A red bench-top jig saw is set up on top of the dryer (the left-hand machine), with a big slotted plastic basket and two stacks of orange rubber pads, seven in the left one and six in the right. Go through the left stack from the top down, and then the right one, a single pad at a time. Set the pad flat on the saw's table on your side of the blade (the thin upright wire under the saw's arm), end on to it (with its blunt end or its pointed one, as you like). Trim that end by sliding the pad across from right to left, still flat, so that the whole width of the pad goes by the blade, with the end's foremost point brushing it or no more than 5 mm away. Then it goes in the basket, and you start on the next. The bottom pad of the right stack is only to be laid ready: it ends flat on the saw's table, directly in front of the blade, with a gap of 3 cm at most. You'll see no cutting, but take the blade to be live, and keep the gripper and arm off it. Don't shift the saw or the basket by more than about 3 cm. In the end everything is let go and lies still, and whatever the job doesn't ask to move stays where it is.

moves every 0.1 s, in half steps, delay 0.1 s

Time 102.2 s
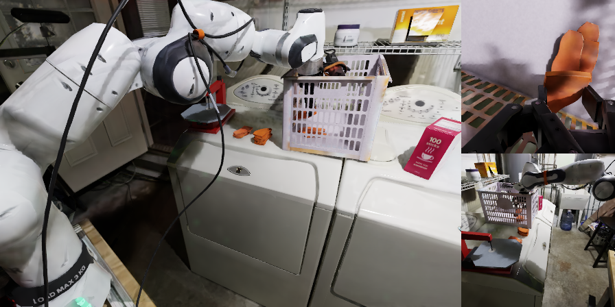C531 R574585459519595524488526404044e468522367

R522522483
R516514489
R512514492
R514516490
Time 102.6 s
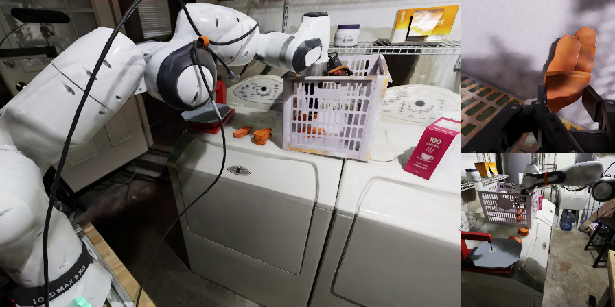C531 R575586457517595525489527404044e470524366

R513516488
R516512491
R515502496
R510498499
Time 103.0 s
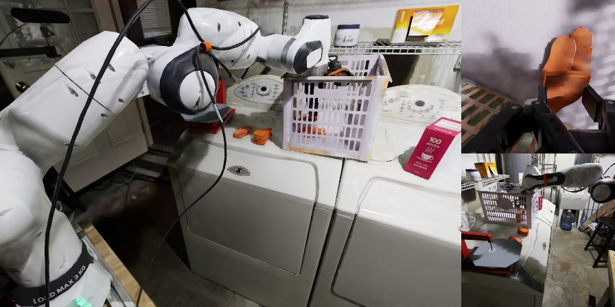C531 R575588456516596522490524404044e470526366

R507494502
R503494503
R501492502
R501494502
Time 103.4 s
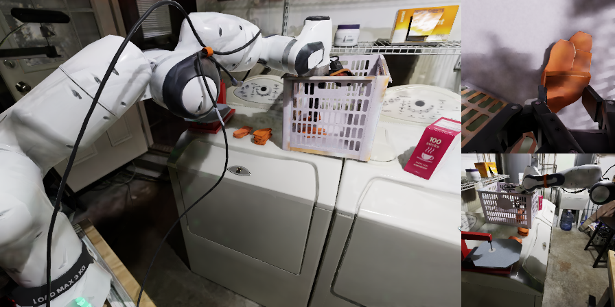C531 R577589456517596523490524404044e471528366

R500494500
hold
hold
hold
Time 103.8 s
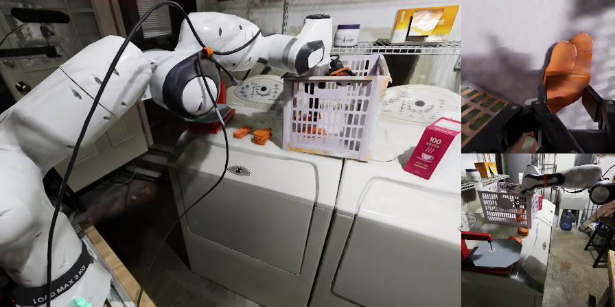C531 R577588456517596523490525404044e471528366

hold
R498502499498500501518
R498502499498500501518
R500500500500500500518
